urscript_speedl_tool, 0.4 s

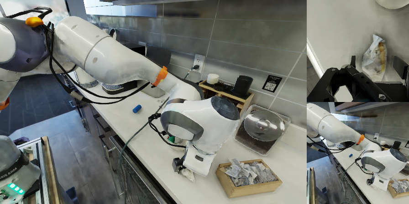R 136 502 300, -8 98 17, 95 2 30, 67. Camera 521, 1 54 84, 100 -1 0

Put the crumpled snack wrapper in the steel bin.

speedl(in_tool([-0.001, -0.001, 0.001, 0.00, 0.01, 0.00]), a=5)
rq_move(216)
